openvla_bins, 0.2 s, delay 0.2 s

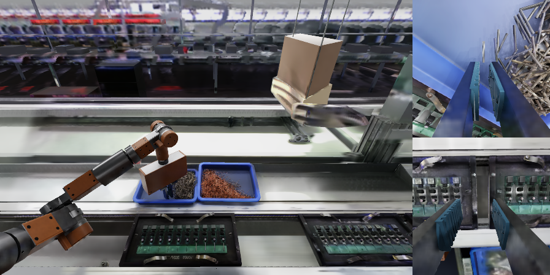R 682 236 556, 0 68 73, 100 -1 0, 33. L -143 216 743, 0 85 53, 76 -35 55, 9. Base. Camera 608, 0 -85 -53

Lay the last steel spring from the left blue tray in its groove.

128 128 128 128 128 128 97 128 129 129 128 129 129 26 128 128 128
